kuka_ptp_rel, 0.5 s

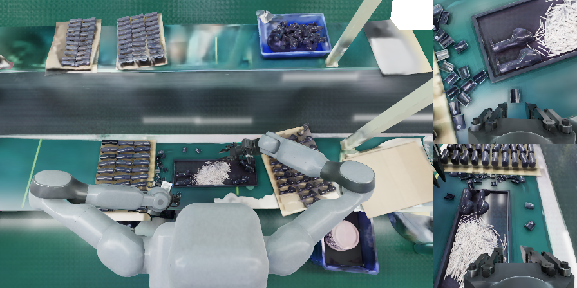R joints 25 35 -87 100 51 -5 -35, 426 -44 109, 3 70 -72, 100 3 6, 30. L joints -34 -31 113 -138 -121 10 -56, 227 182 61, 20 -7 -98, -30 -95 0, 30. Camera 74 -41 1285, 33 1 -94, 0 -100 -1

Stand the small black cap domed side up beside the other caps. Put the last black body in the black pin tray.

R: PTP_REL {A1 -5.72, A2 -25.72, A3 6.17, A4 0.88, A5 -21.91, A6 11.55, A7 -17.93}
R: GRIP(31.4)
L: GRIP(30.6)
